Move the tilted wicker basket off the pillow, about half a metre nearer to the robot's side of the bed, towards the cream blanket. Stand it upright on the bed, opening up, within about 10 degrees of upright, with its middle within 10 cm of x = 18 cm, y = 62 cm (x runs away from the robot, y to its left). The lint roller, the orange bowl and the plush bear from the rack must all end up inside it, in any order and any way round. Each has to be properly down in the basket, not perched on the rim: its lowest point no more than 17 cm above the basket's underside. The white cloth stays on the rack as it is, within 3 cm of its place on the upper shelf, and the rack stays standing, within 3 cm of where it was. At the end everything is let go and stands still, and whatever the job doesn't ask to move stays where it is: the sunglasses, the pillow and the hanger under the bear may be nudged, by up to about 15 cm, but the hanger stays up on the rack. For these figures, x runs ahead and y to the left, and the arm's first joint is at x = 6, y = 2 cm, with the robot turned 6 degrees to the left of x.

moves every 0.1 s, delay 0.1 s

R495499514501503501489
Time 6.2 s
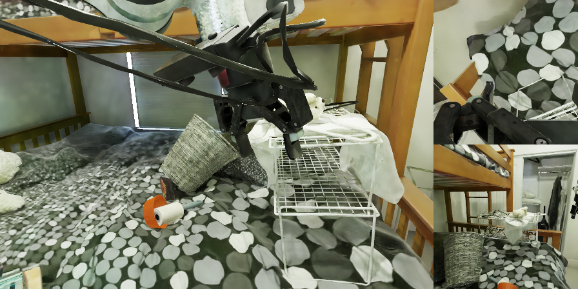C518 R517535342529596495438523575089e385450314

R491499529502506502489
R486498542503508503492
R487498537503507503500
R488497538504508503500
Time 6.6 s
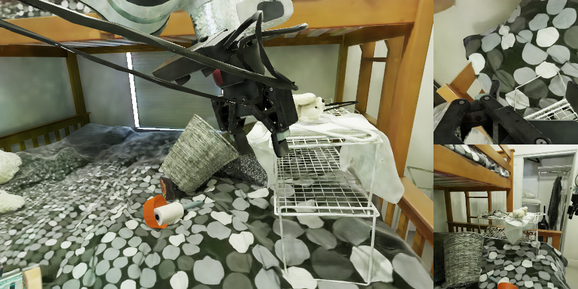C518 R514535351527596495442521578077e385450315

R488496538505509504500
R487496543505510504500
R490496536504508504500
R489496538504509504500
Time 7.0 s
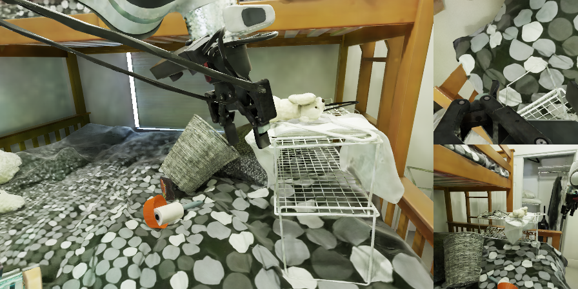C518 R510535360526597496447517583077e385449317

R489496540504510505500
R487496545504511505500
R490496537503508504500
R490496538504508504500
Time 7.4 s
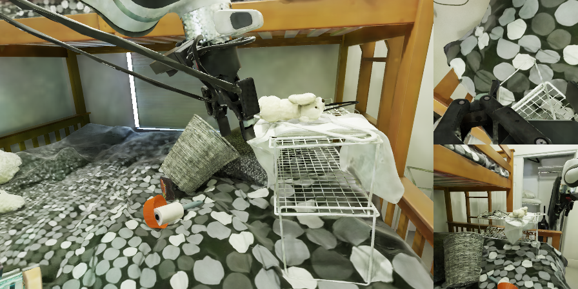C518 R506534371523597497453513587077e386449318

R489496540504509505500
R487496544504511505500
R490496537503509504500
R489497539504509504500
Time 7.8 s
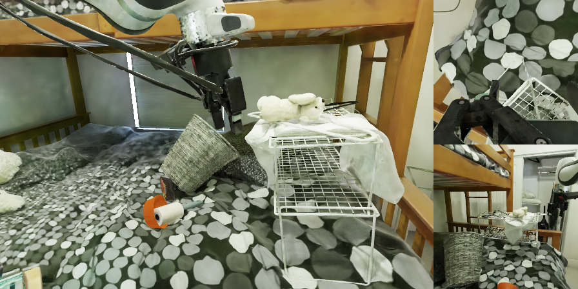C518 R503534382520598499460509591077e388449321

R488497541504509505500
R486496545504510505500
R489496537503508505500
R489496539504509505500
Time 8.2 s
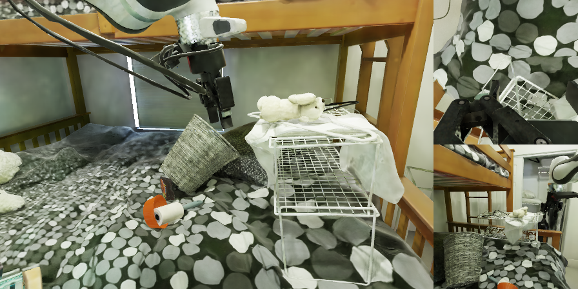C518 R498533395518598501468505595077e391449324

R489497541504510505500
R488497546504510505500
R490498538503508505500
R490498540503509505500
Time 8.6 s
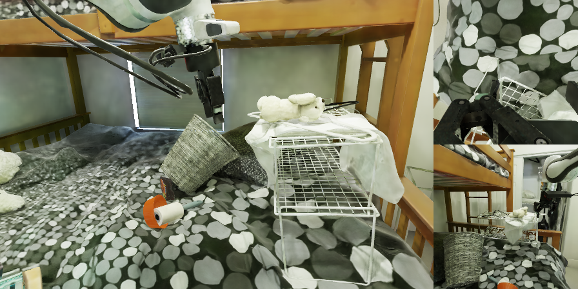C518 R495533405516599503474501597077e394449327

R490498542504510506500
R489498547504511506500
R491498538503508505500
R491499540503509505500
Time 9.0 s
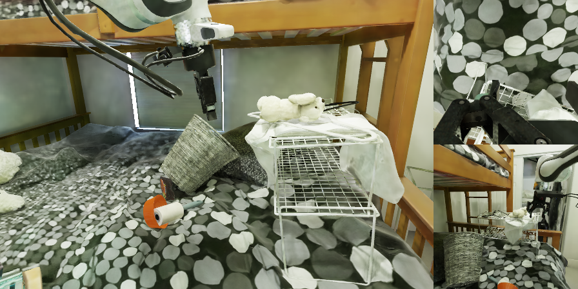C518 R492533418513599505483497599077e398450331

R491500542504510505500
R490500548504511506500
R492500539504508505500
R493501541504509506500
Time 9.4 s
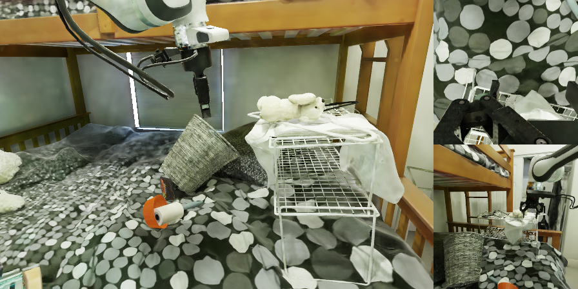C518 R489534429511599508492493599077e402450335

R493501543504510506500
R493501549504511506500
R494500541503509505500
R494502543503509505500
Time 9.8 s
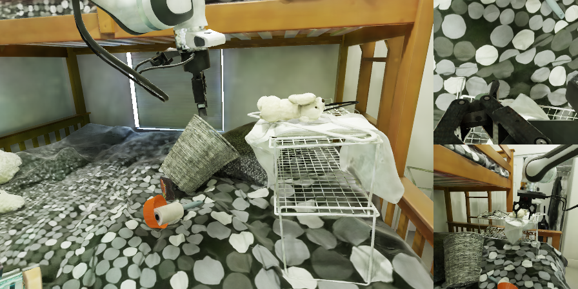C518 R487535439509599511499489599077e406452339

R495502544504510505500
R494503548504511506500
R496502540503508505500
R497503542504509505500
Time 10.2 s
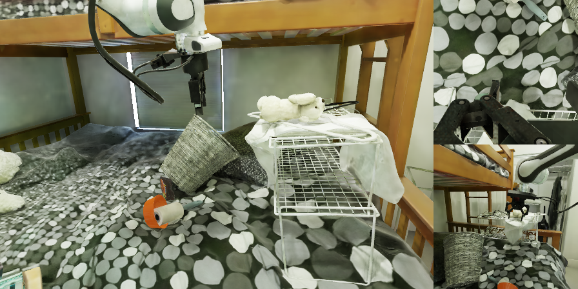C518 R485536452506599514509486599077e412455345

R498503545504510505500
R497504550504511505500
R498503542503509504500
R499505544504509504500
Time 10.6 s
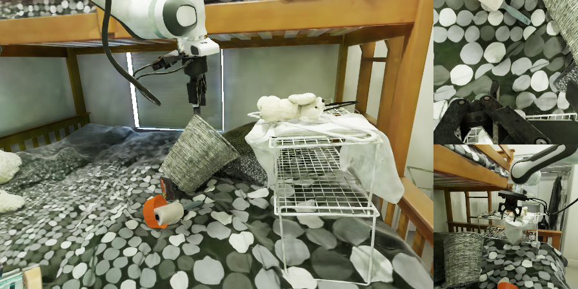C518 R483537462504599516517483597077e416458350

R501505545504510504500
R501505550504511504500
R502504542503509503500
R503506544503509503500
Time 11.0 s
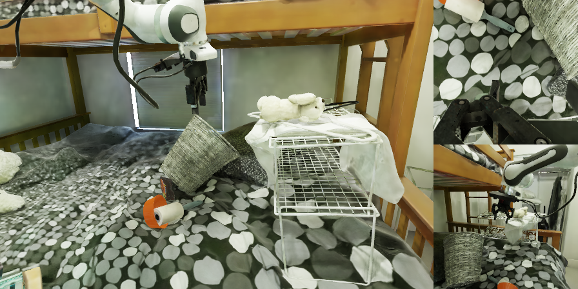C518 R482539474502598520526480595077e420462357

R504507546504510503500
R505507548504511503500
R505506541503509502500
R506506538502508501500
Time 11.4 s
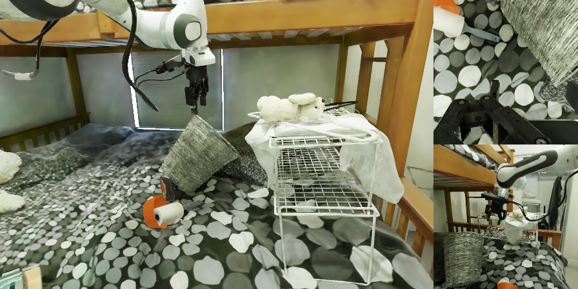C518 R481541485500597523535478591077e424468364

R507505533502508501500
R507503529501507500500
R507503525501506500500
R507502521500505500500
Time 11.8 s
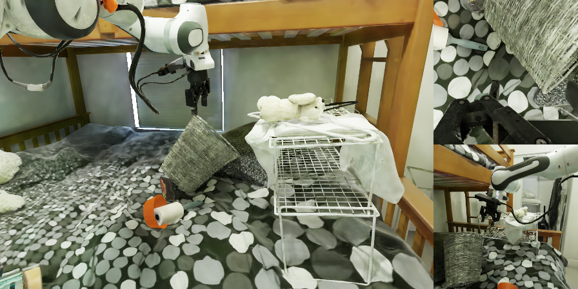C518 R481543495499596526541476588077e426473370

R506501517500505500500
R506501514499505500500
R505501511499504499500
R504501510499504499500
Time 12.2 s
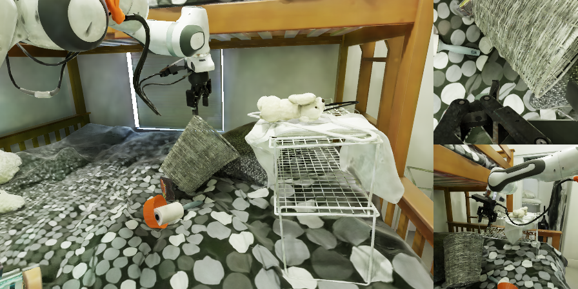C518 R482544500499596528544475586077e428477373

R504501510499504499500
R504500508499503499500
R504500505498503499500
R504500502498502499500
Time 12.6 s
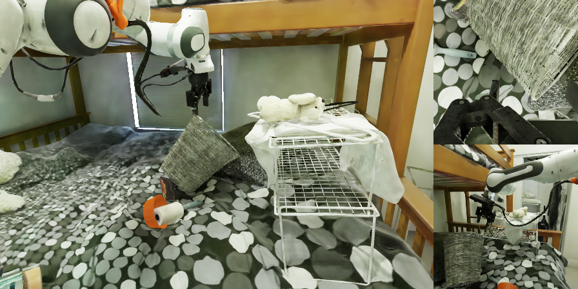C518 R482545503499596529546474585077e428479375

R504499501498502499500
R504499500
R503499499
R502499500
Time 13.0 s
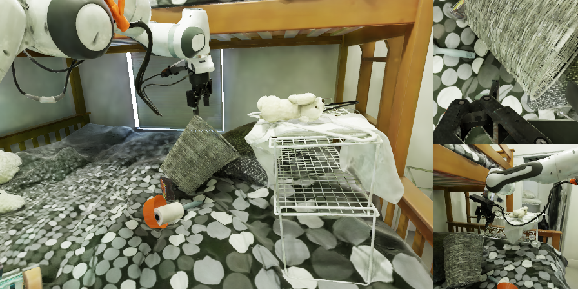C518 R482545503500596529547475585077e428480376

hold
hold
hold
hold
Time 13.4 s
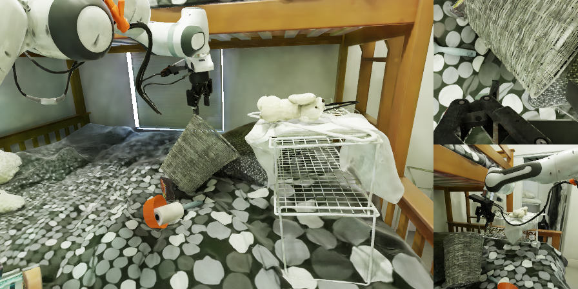C518 R482545503501596528547475585077e428481377

hold
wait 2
R507512504501496500500
R514524509502492499500
R521535514503488499500
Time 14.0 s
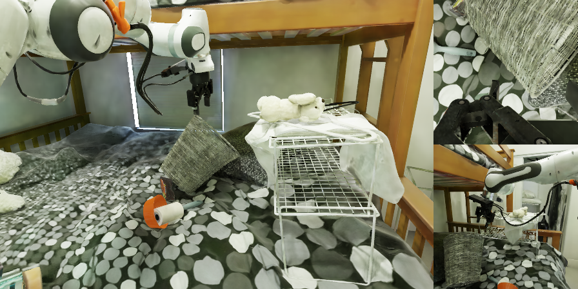C518 R483546503500596527546476585077e429482377

R519530514504490499500
R519532518505491499500
R517533520506491499500
R514530521506491499500
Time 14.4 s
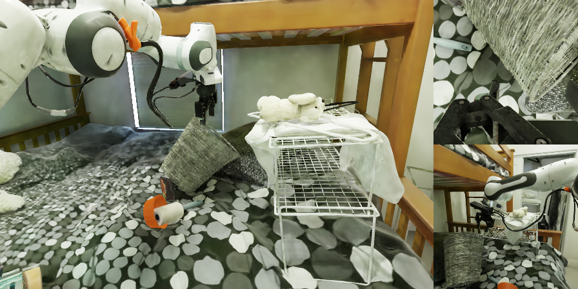C518 R488556505499596527539475589077e432489380

R510534521505493499500
R507537522504495500500
R504527519504496500500
R498521504501500502500
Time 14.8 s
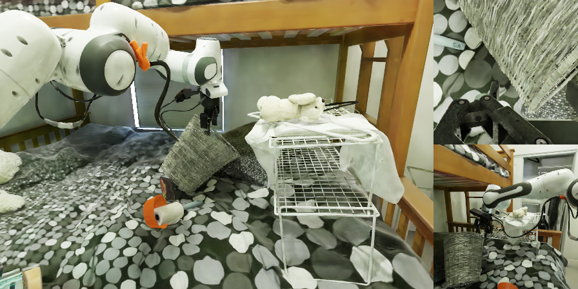C518 R490567509498596528535474590077e434496384

R494517489499503503500
R489512474495506505500
R485510462493508507500
R487505465494507506500
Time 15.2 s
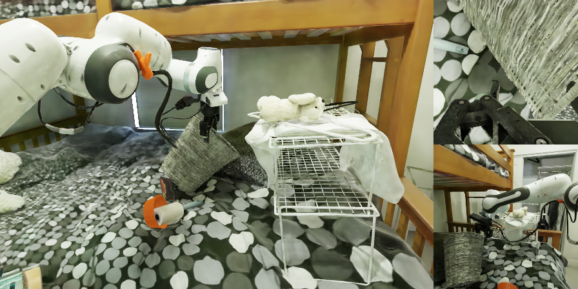C518 R489574507496597526538478590077e435499385

R484501461492507507500
R481499460491507509500
R479500461491507509500
R481499469494505508500
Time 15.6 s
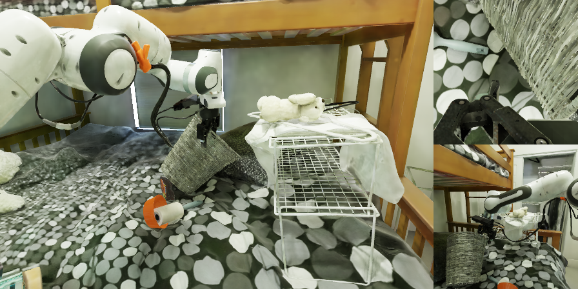C518 R486577499492598517546489588077e435495383

R482499472494505508500
R482499474494505508500
R483498476495504508500
R484498479496504507500
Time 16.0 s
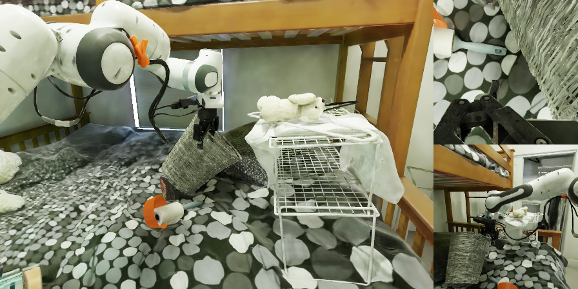C518 R484578493488599510550497587077e434493382

R485498481497503507500
R485497481497503507500
R485497482497503507500
R485497482497503506500
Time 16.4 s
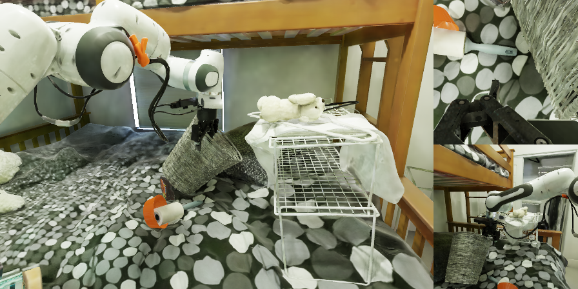C518 R482579490485599506552502585077e434493382

R487497485498503505500
R488496488499502505500
R489496490500501504500
R489495491501501504500
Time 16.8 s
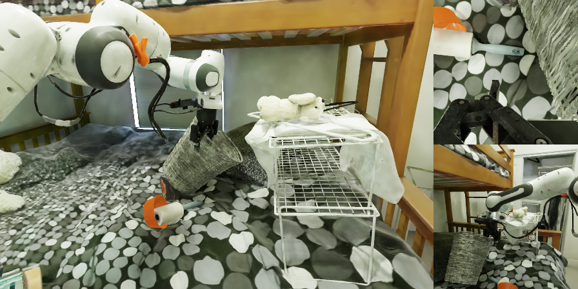C518 R482579488484599504553505585077e434493381

R490495492501501504500
R490495492501501504500
R491497492500500503500
R493500492
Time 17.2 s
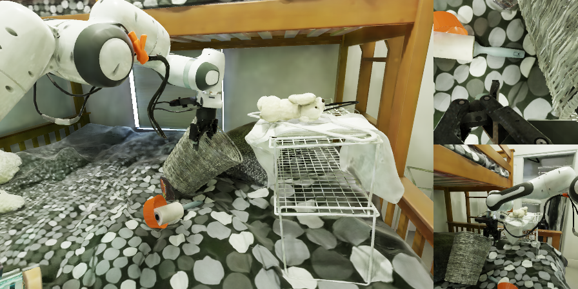C518 R481577488482598506554505584077e434492381

R494505493
R495507495
R497507498
R500505501
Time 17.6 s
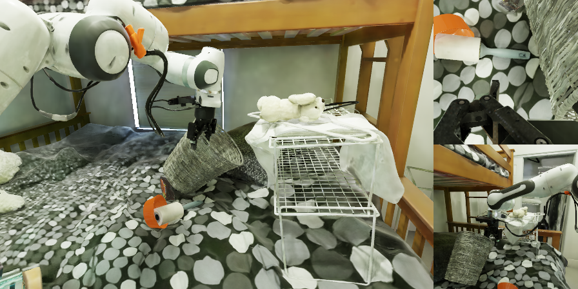C518 R479577486481598504554507584077e434489379

R501502502
R502500504
R502500504
R502500504
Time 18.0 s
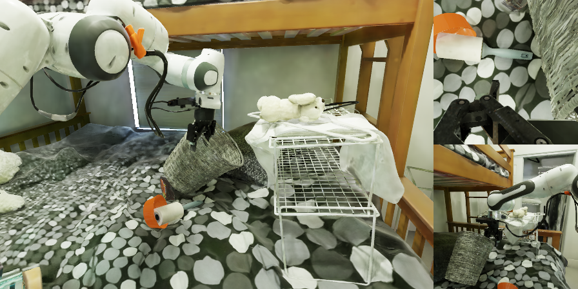C518 R479578486480598504553507584077e434489379

R502500503
R501500502
R501501502
R501501502
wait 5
R501501502500501500460
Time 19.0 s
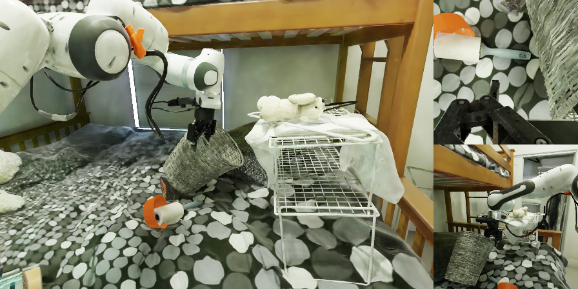C518 R479578486481598505553506584077e434489379

R501501502500501500460
R501501502500501500460
R500501501500500500460
R500500501500500500460
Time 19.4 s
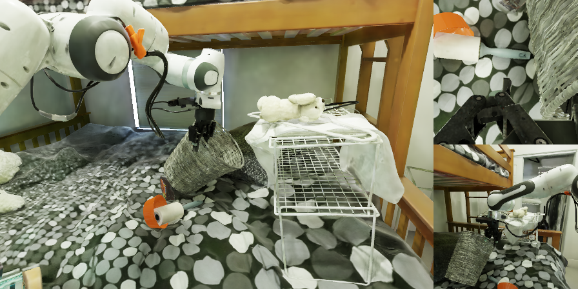C518 R479578486481598505554506584044e434489379

R499500501500500500460
R499499501500500500467
R499499500500500500477
R499499500500500500484
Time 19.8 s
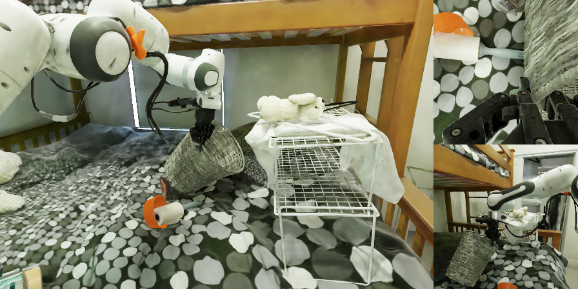C518 R479578486481598505554506584016e434489379

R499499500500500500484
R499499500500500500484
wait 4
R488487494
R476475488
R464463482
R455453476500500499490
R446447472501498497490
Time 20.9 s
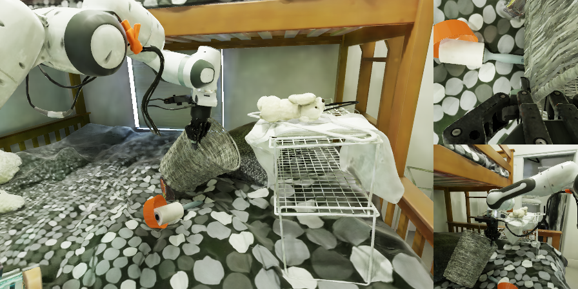C518 R474574486480598505553507585015e431485378

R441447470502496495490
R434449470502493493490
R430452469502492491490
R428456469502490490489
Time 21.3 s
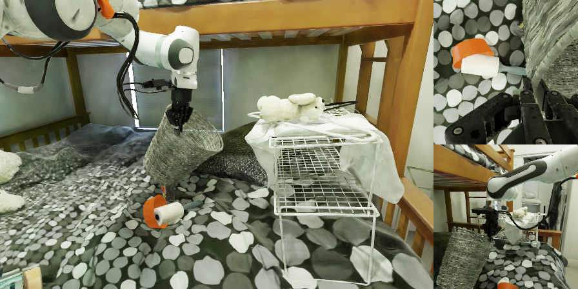C518 R455556484484598507547501588004e421470369

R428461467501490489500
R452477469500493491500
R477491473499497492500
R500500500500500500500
